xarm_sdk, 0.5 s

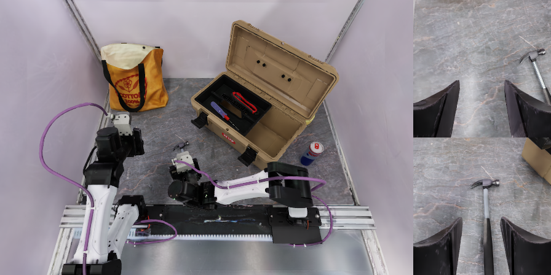R 169 127 136, 91 33 -25, 34 -94 2, 51. L 229 310 213, 84 2 -55, 2 -100 0, 56. Camera -166 9 954, 49 3 -87, 1 -100 -3
right.set_servo_cartesian([168.6, 126.6, 136.0, 175.3, -75.3, 24.5])
right.set_gripper_position(531)
left.set_servo_cartesian([228.8, 309.6, 212.7, -179.6, -56.9, 0.6])
left.set_gripper_position(580)

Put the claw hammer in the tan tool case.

right.set_servo_cartesian([185.2, 119.6, 84.8, 176.7, -74.4, 23.6])
right.set_gripper_position(542)
left.set_servo_cartesian([228.8, 309.6, 212.9, -179.6, -57.0, 0.5])
left.set_gripper_position(585)
